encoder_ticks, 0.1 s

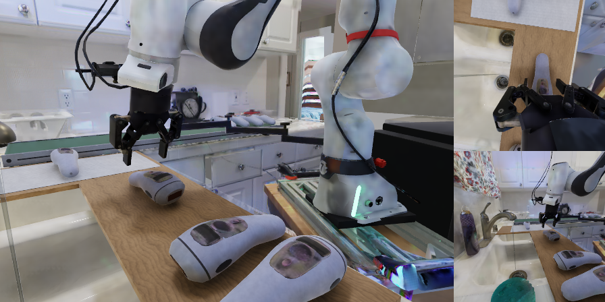R joints 7 -6 1 -146 -29 145 -93, 478 24 95, 17 -27 -95, -83 -56 1, 76. Camera 400 591 237, -16 -96 -22, -99 17 0
2125,1981,2060,391,1714,3700,988,76

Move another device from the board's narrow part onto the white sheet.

2129,1947,2070,362,1697,3697,1027,76
